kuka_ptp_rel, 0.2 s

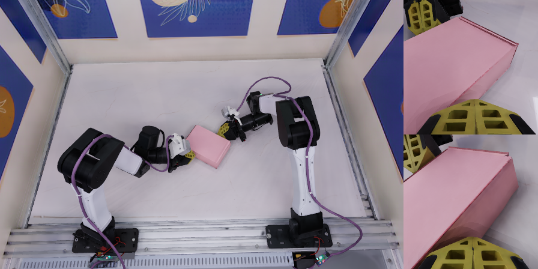R joints 11 138 91 -51 -68 -81, 373 -75 18, -23 90 -36, 95 13 -28, 0. L joints -26 107 32 40 47 28, 279 30 36, 17 -89 -42, -98 -19 0, 0. Camera -178 -5 964, 51 0 -86, -2 -100 -1

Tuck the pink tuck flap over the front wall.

R: PTP_REL {A1 -0.01, A2 -0.27, A3 -0.61, A4 0.96, A5 -0.20, A6 0.48}
